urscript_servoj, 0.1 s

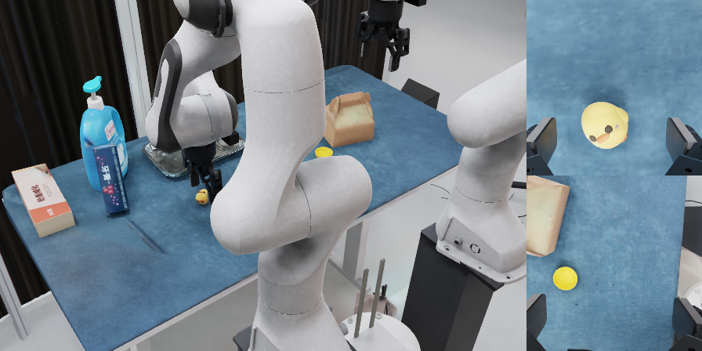R joints 1 -40 0 -153 1 112 45, 330 -243 298, -2 1 -100, -100 0 2, 85. L joints -9 11 0 -149 -1 160 35, 433 184 40, -1 0 -100, -100 -3 1, 73. Camera -517 652 890, 66 -44 -61, -56 -83 0
servoj([0.0126, -0.6914, 0.0018, -2.6740, 0.0114, 1.9624, 0.7934]) # right
rq_move(0) # right
servoj([-0.1568, 0.1995, 0.0003, -2.5960, -0.0114, 2.7919, 0.6127]) # left
rq_move(35) # left

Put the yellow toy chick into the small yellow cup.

servoj([-0.1621, 0.2516, 0.0039, -2.5700, -0.0152, 2.8180, 0.5867]) # left
rq_move(76) # left
